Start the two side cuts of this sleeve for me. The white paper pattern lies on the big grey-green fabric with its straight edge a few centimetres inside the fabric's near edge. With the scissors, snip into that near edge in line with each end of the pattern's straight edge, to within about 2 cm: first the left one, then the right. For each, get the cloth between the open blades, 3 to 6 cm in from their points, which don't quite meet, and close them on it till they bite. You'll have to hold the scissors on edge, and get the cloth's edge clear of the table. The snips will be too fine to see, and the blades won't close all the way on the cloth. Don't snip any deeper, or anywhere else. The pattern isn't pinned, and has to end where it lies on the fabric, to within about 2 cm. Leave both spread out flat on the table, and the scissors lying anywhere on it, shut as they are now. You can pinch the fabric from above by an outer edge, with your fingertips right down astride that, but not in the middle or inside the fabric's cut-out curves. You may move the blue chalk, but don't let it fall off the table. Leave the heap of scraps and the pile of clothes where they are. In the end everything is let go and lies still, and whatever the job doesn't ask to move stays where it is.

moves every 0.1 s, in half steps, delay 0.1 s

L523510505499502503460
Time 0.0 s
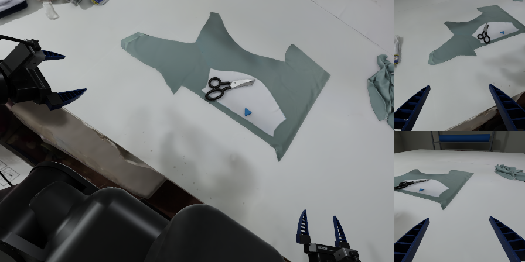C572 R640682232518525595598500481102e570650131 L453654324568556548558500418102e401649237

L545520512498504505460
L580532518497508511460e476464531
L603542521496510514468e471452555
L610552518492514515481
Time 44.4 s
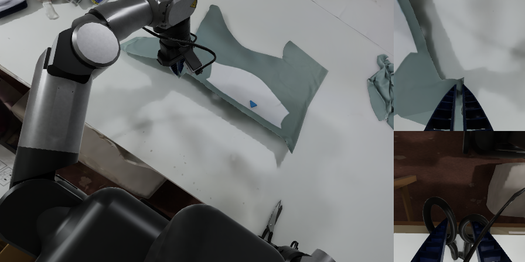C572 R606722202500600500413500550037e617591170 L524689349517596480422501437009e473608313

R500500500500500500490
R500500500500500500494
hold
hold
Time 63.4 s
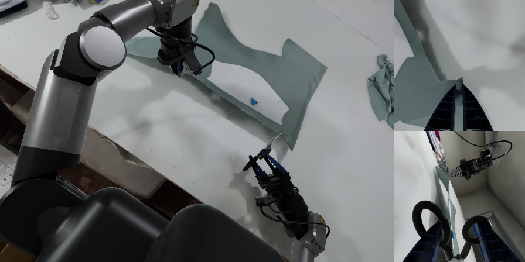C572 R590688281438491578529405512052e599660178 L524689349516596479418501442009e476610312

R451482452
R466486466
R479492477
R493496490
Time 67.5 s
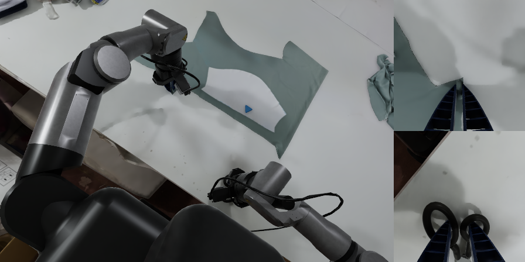C572 R578718254498600500476499597025e616625205 L521718346515597479418500443009e476624311

R505498504
R504498503
hold
hold
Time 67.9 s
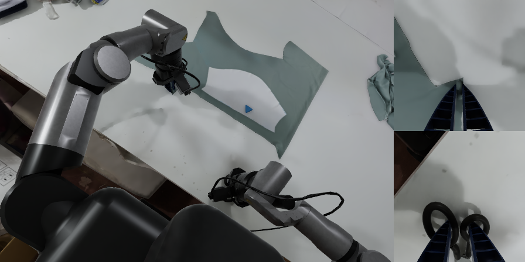C572 R579718254499600501476499597025e616624206 L521718346516596479418501442009e476624311

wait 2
R501500502500502500514 L500500500500500500521
R501500502500502500508 L500500500500500500521
R500500500500500500505 L500500500500500500516
hold
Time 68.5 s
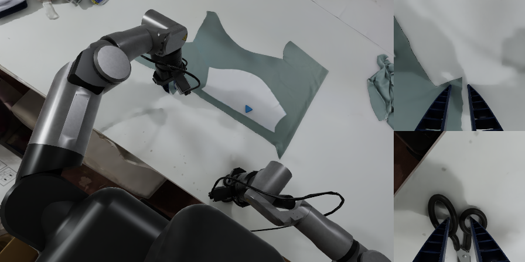C572 R579718254499600501477499597033e616624206 L521718346516596479418501442028e476624311

hold
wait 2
R498496501 L500494500
R498490501 L500488500
R500476500 L499472503
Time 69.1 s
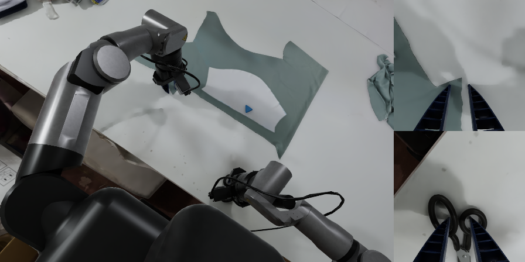C572 R579717254499600501477499597032e617623206 L522717346516596479418501443029e475624311

R502466499e506462506 L499462503
R503452501e506450506 L498446501
R504442503 L496434502
R504438503 L497428504
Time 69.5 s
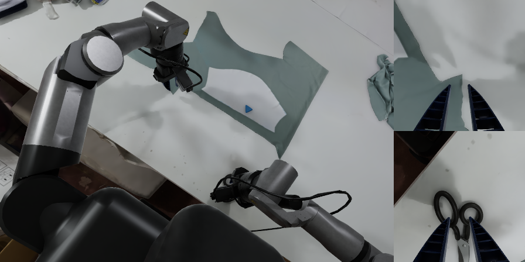C572 R579710254499600500477500597032e617616206 L522708345516596479418501442029e472618313

R502438504 L496430502
R502452504e501452502 L496448502
R502468504e497456504 L497466504
R505484502 L498484501
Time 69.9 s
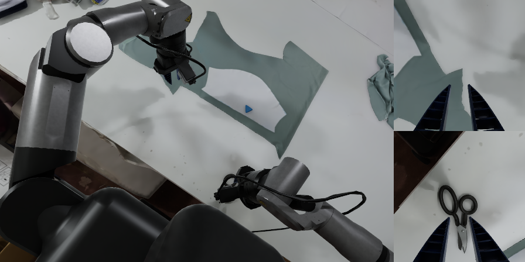C572 R579700254498600500477499597032e618609206 L522697346516596479418501442029e470610313

R503494501 L496494502
L496500500
hold
hold
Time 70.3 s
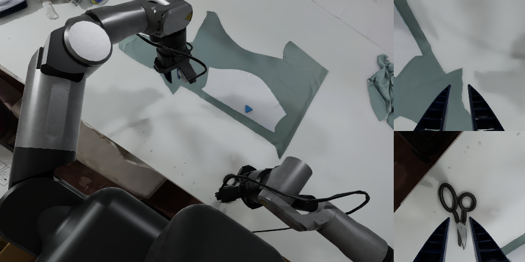C572 R579698254499600501477499597032e618606206 L522695346516596479418501443029e469609313

hold
hold
hold
hold
